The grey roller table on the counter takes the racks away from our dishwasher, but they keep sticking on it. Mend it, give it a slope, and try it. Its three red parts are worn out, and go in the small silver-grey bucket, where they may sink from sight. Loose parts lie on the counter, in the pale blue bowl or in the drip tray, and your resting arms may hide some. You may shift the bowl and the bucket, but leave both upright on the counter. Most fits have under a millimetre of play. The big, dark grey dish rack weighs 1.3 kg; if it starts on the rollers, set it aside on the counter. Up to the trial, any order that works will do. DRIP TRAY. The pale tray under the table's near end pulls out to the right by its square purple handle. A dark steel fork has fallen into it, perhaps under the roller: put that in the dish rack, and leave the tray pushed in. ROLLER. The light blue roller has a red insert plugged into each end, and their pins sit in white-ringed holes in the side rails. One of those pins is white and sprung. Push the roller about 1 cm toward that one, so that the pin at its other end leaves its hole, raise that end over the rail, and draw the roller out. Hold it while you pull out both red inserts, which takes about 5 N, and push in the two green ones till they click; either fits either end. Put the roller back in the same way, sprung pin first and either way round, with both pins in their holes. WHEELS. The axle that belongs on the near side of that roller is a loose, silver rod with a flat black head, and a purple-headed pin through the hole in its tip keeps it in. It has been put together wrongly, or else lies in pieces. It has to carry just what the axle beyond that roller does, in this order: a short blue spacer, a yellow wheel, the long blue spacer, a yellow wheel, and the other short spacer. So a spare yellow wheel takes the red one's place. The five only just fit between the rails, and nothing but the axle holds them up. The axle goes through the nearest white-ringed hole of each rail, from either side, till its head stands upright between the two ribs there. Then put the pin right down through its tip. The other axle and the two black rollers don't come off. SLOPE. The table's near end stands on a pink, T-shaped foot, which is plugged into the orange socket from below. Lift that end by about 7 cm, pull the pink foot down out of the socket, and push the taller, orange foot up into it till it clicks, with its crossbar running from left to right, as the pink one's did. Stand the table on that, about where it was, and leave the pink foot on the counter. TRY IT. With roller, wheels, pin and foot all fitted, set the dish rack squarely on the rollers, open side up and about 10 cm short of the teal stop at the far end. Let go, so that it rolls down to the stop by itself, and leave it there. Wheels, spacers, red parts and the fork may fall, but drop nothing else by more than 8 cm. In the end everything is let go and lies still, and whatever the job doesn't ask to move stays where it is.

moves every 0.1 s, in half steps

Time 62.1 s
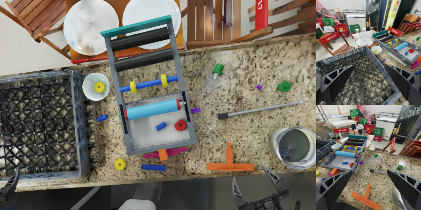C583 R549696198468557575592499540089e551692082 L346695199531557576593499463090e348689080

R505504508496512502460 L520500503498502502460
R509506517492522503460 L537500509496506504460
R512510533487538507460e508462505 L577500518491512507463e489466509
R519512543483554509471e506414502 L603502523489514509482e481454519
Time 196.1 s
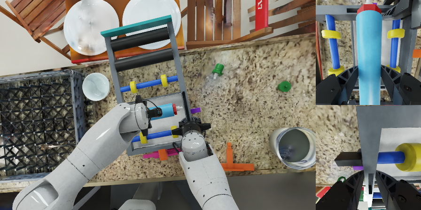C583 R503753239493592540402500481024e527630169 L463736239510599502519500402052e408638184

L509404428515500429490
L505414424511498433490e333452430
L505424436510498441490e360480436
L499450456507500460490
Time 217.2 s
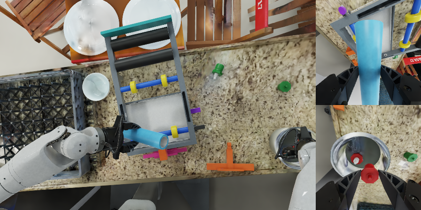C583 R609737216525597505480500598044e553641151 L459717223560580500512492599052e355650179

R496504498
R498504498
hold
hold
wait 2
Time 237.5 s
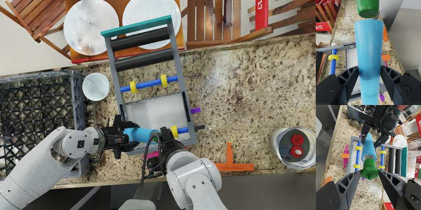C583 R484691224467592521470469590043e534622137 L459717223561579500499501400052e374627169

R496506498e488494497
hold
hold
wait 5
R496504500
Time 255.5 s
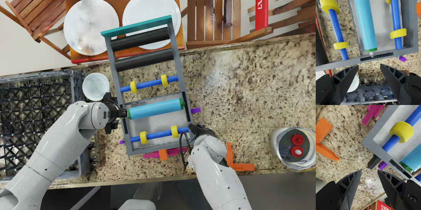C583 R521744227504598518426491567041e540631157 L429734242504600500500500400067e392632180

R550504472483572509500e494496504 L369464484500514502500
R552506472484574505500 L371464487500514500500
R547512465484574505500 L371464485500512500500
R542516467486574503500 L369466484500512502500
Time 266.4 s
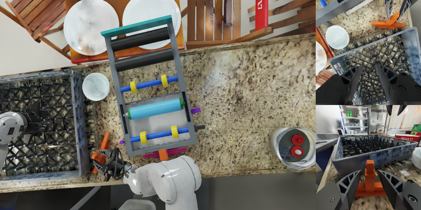C583 R402754195411534530532499595041e496663199 L369720234501600499474500404043e364627160

R540436499500498496500 L569516461500528498500
R560418504501494492500e601408457 L592520447498538498500
R586430534499488480500e627394431 L605522437498544498500
R602454558498486470500 L607524438498544498500
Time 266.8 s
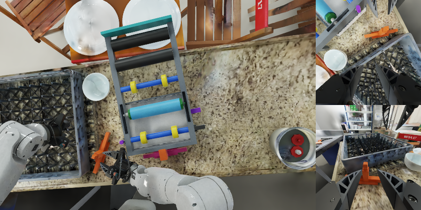C583 R417743197414546522523498597041e513646190 L388724224502600498449500414043e366624156

R618466565502486466500 L609526434496544498500
R623476551501484464500 L609528434498546498500
R627486543501484464500 L609528434498546498500
R628490535501482464500 L607526434496546498500
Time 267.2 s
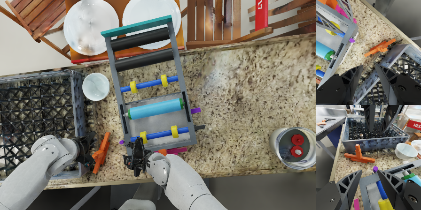C583 R442740204427568509507495600041e526631171 L411730211504600496425501434043e372622157

R630496529499482462500 L607528434496546498500
R630498526501484462500 L607530432498546498500
R631506520501482462500 L607530432498546500500
R631512514499482460500 L605530431496546500500
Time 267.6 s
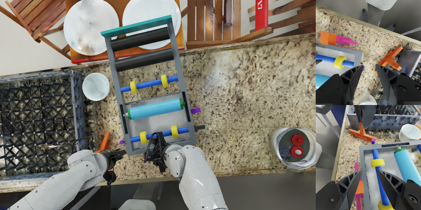C583 R469741208448585499491496599041e526626162 L433735198504600495408502461043e382621161

R618518509499484464500 L595528437496542500500
R602520501500486468500 L584526442496538500500
R570516497500490478500 L559520460498526500500
R544508499499494486500 L538514475498516500500
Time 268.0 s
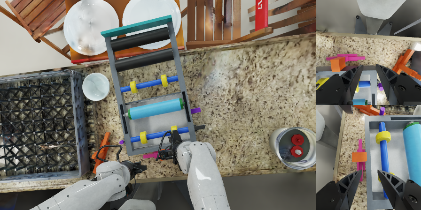C583 R488745208466594494481499598041e523624161 L448739188503600492402502483042e392621166

R522504500500496494500 L517506489500508500500
R506502500e508502501 L506502494
hold
hold
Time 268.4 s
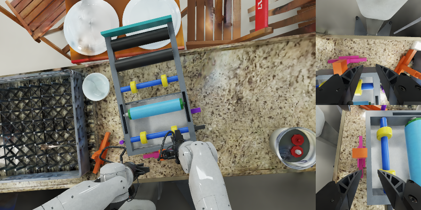C583 R490745208468595494480499598041e523624161 L450740188503600492401502485043e394621167

hold
hold
R494512496498500500488
R490526495498500500488
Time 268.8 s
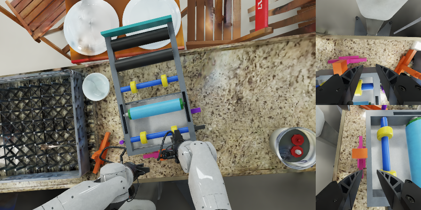C583 R489747208468594494480500598034e523625162 L450740187503600492401502485042e394621167

R486538495500500500493
R484544493
R486538493
R490530495
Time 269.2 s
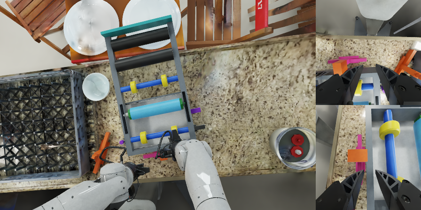C583 R486754207468594494480499598030e522628168 L450740187503600492401502485043e394621167

R494516498
R498504498
hold
hold
Le480514521
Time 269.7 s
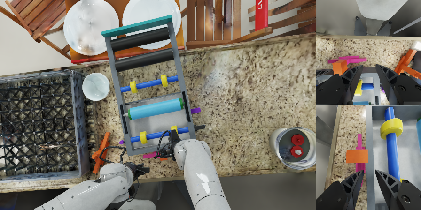C583 R486756207468594494480500598030e522628170 L450740188503600493401502485042e393622167

Le461528539
L502500496e452536549
Le452542549
Le450550551
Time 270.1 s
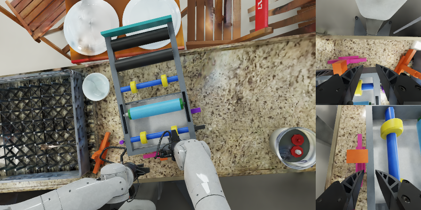C583 R486756207468594494480500598030e522628169 L450740187503600492401501486043e386627174

Le448556554
Le448564554
hold
hold
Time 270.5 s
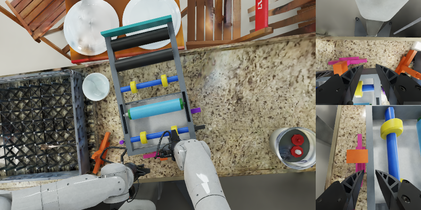C583 R486755207468594494480500598030e522628169 L450740187503600491401502486042e381634181

L496498506
L498500504
hold
hold
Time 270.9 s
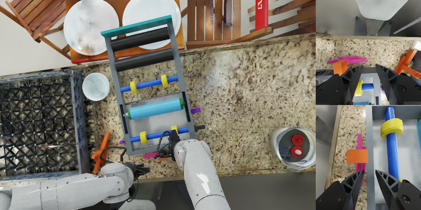C583 R486755207468594494480500598030e522628169 L450740187503600492401502485042e379636182

hold
hold
hold
hold
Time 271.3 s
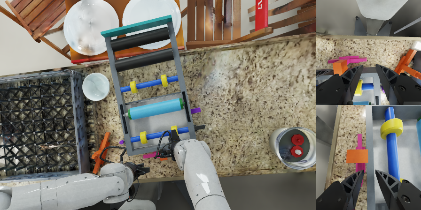C583 R486755207468594494480500598030e522628169 L450740187503600492401502485042e379636182

R500500500500500500470
R500500500500500500470
R500500500500500500484
R500500500500500500485
R500484504494500500485
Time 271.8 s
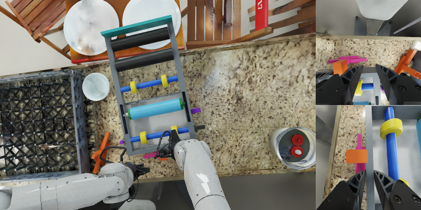C583 R486755207468594493480500598016e522628169 L450740187503600492401502485042e379636182

R499470508490500497490
R497456516488500497490
R497448520486500497490
R496446524484500497490
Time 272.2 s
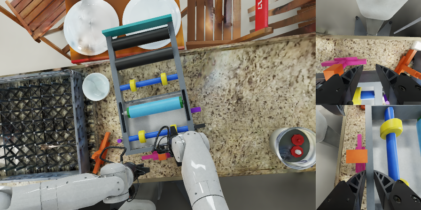C583 R485746209470594483481511597016e520627169 L450740187503600492401502485042e379636182

R496446526484500497490
R496458524488500497490
R497468520492500497490
R499482512
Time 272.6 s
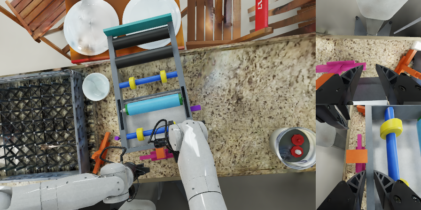C583 R485739212472593475481520596016e517627170 L450740187503600492401502485042e379636182

R499492508
R500496506
R500496506
R500496506
R500496506
R500498506
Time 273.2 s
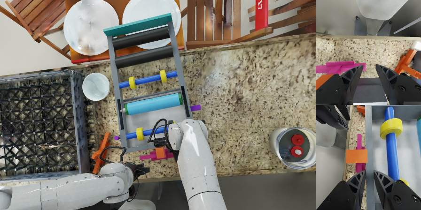C583 R485738212472593475481521596016e517627170 L450740187503600492401502485042e379636182

R500498504
R500498504
R500498504
L518508503504500500500
L536518507510500503500
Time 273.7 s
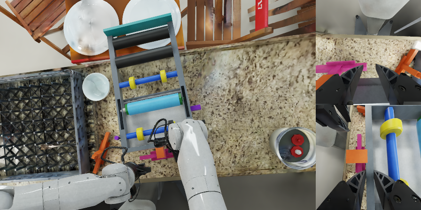C583 R485738213472593475481521596016e517627170 L452741188503600494401502485042e383636183

L570536509522500506500
L595550511529500508500
L600544509529502508500
L593532513525500508500
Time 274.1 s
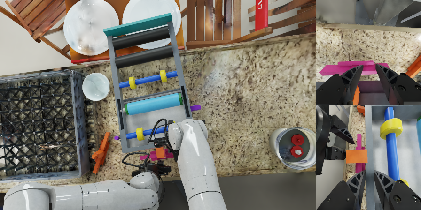C583 R485738213472593475481521596016e517627170 L470748192498599515402501483042e406637185

L569516511518500505500
L546504507510500503500
L520500503
L506500502
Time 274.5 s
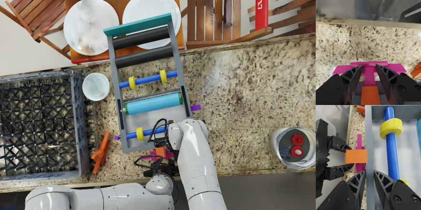C583 R485738213472593475481520596016e517627170 L478750193496598521402500483042e417638184

hold
hold
L499496512510498503500
L496494522520498505500
L496492522522498506500
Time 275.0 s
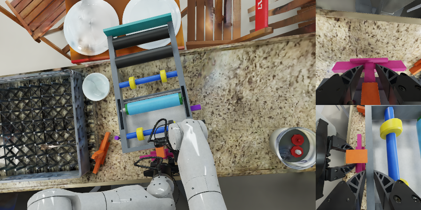C583 R485738213472593475481520596016e517627170 L477749196494595529402500481042e419637182

L497494520520498505500
L499496510512500503500
L500498504
Le496504506
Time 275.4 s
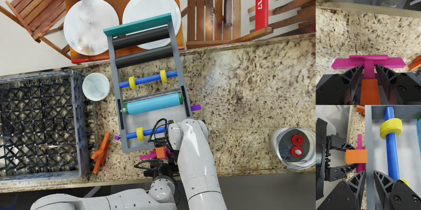C583 R485738213472593475481520596016e517627170 L477748198492593536402499480042e422636179

Le495504508
hold
hold
L500500500500500500460
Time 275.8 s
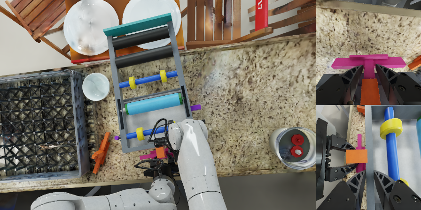C583 R485738213472593475481520596016e517627170 L477748198492593536402499480035e421636180

L500500500500500500460
L500500500500500500473
L500500500500500500477
L500500500500500500477
L500500500500500500477
L500504496
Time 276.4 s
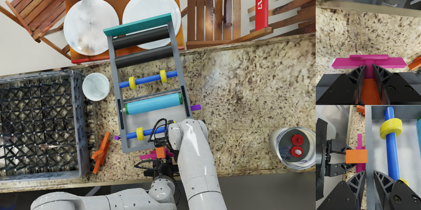C583 R485738213472593475481520596016e517627170 L477748198492593536402499480024e422637180

L501510492
L501514492
L499518492
L499520492
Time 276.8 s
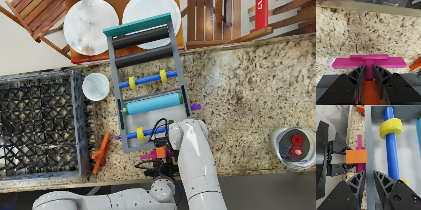C583 R485738213472593475481520596016e517627170 L478750198492593537402500480024e422638181

L497520492e501518516
L498516494e499518518
L501514492
L498508494
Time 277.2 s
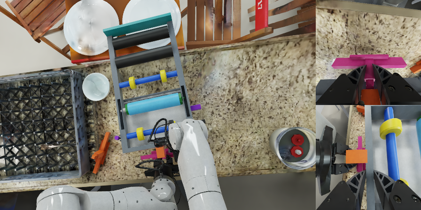C583 R485738213472593475481520596016e517627170 L478752197492593537402500480024e423640183

L498504496
L498504496
L498504496
L498502496
L498502496
L500502496
L500502496
L500510496
L500520496
L494526494
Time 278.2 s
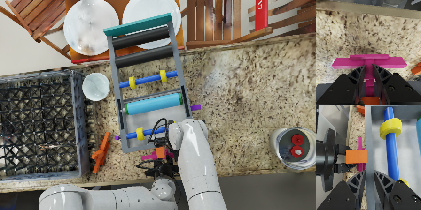C583 R485738213472593475481520596016e517627170 L477755196492593536402499480024e423641184

L490526495
L451514490e464508523
L415502484e430492523
L393492476488510501490
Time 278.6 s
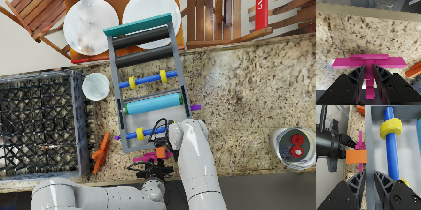C583 R485738213472593475481520596016e517627170 L465758192492594534402498482024e415642187

L387484476482522501490
L409484479478538504490
L433492481473552508490
L449496486473554508490
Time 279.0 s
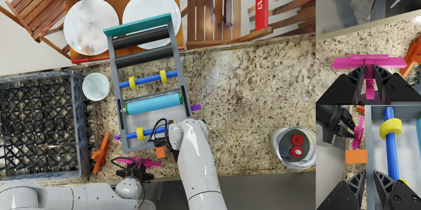C583 R485738213472593475481520596016e517627170 L448756187496598518402493516024e395637186

L453498487473554510490
L457498489475556508490
L459500491475556506490
L456500497478558504490
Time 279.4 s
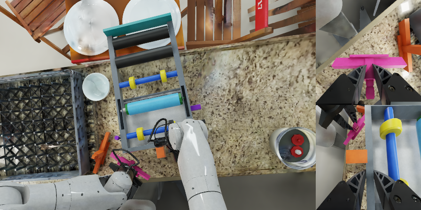C583 R485738213472593475481520596016e517627170 L439757183494600501419494558024e383638185

L454498505482560503490
L448496520488560495490
L447494534495560488490
L447492560504552476490
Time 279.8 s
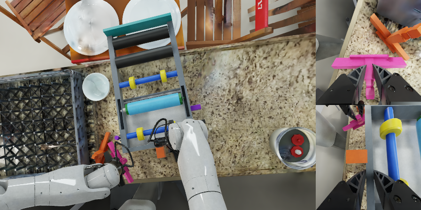C583 R485738213472593475481520596016e517627170 L428755189497600498455500589024e364647183

L450490581513546465490
L456500607519526455490e365574404
L448506637526516452490e385566397
L459516657528490446490e408568415
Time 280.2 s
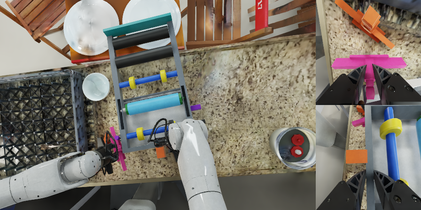C583 R485738213472593475481520596016e517627170 L426755207524597509468500595024e344659173

L466528666526470444490e432570439
L472546610513468465490e469554480
L488556551503478482490
L499548520501490492490
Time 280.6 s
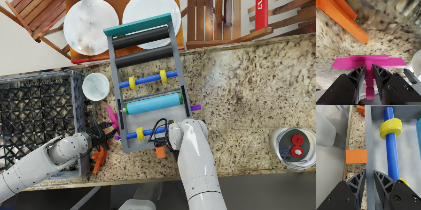C583 R485738213472593475481520596016e517627170 L422763227543587524452500588024e337669168

L496542504
L498522500
L496508502
L498500504
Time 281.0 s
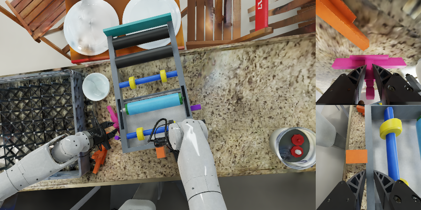C583 R485738213472593475481520596016e517627170 L422767227543587524451500587024e338671169

L498500504
L498500504
L498500504
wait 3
L500498500502500500521
L500498500500500500521
L498478498500500500516
L494456498
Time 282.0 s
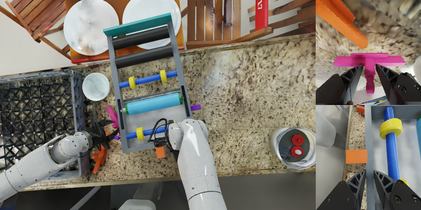C583 R485738213472593475481520596016e517627170 L422765227543587524451500587043e337670167

L488422495498490500500
L484396493496480498500
L490410493492460495500
L495438492488440495500e494482473
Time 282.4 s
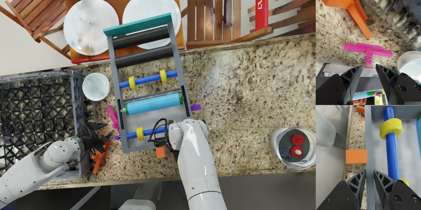C583 R485738213472593475481520596016e517627170 L419748225539588529432507573043e333668159

L495458482484438495500e503472488
L495458486484436495500
L495460486484436497500
L497462484486438497500
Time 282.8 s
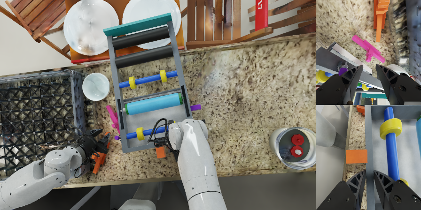C583 R485738213472593475481520596016e517627170 L418741222527590534406517529043e335661159

L497464482486438497500
L497466482484438497500
L495468480486438497500
L495472480488438499500
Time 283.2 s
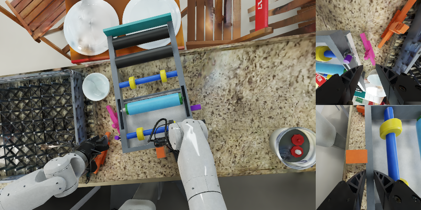C583 R485738213472593475481520596016e517627170 L417734218513593533405521479043e340653161

L496476476486438499500
L496480474486438499500
L494484471488436501500
L492488469486438503500
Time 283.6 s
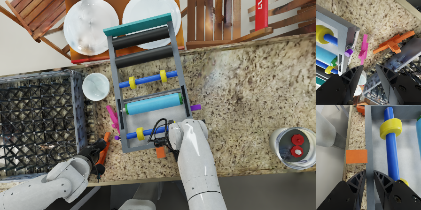C583 R485738213472593475481520596016e517627170 L415731212499597526427517434043e346646164

L492494465486438503500
L492500465488436503500
L491516457485436507500
L492528451485438509500
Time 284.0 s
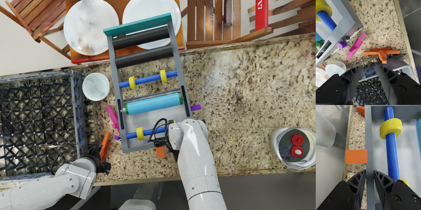C583 R485738213472593475481520596016e517627170 L413732204486598513468508406043e353642169

L490570447489462513500e573450521
L486606447493486520500
L479612452498506524500
L481606459498522522500e589506567
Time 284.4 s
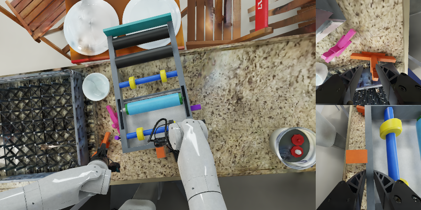C583 R485738213472593475481520596016e517627170 L411751196474596510475504403043e368636177

L488578467495520514500
L494552473493514508500
L501526486498506504500e531500514
L501510490e524492502
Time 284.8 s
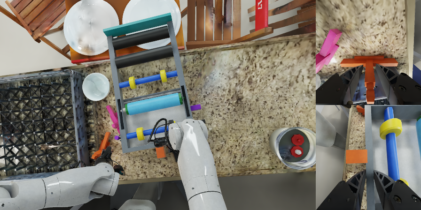C583 R485738213472593475481520596016e517627170 L409760193469594510468500405043e377639184

hold
L502500498
L504502496
L504502496
